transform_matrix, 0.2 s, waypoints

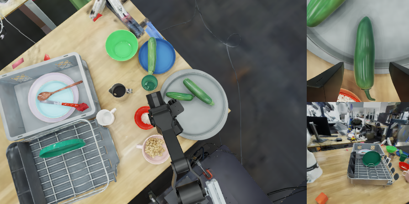R 334 -180 74, -2 -25 -97, -99 12 -1, 50. Camera 331 -94 1054, 9 -8 -99, -65 -76 0
matrix: -0.119 -0.993 -0.025 0.334 -0.962 0.121 -0.246 -0.180 0.247 -0.005 -0.969 0.074; gripper: 0.050

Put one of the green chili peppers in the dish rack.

matrix: -0.117 -0.993 -0.027 0.335 -0.962 0.120 -0.246 -0.185 0.247 -0.003 -0.969 0.051; gripper: 0.051
